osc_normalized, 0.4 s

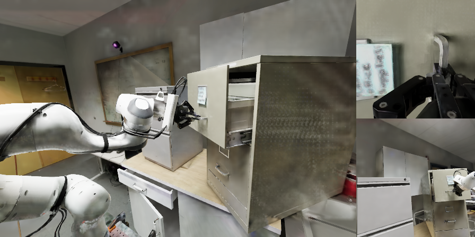R 419 -278 536, 76 -58 -28, -23 17 -96, 11. Camera -176 -565 690, 81 54 -23, 54 -84 -5

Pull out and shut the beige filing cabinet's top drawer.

[0.208, -0.167, 0.000, 0.000, 0.000, 0.000, 0.99]
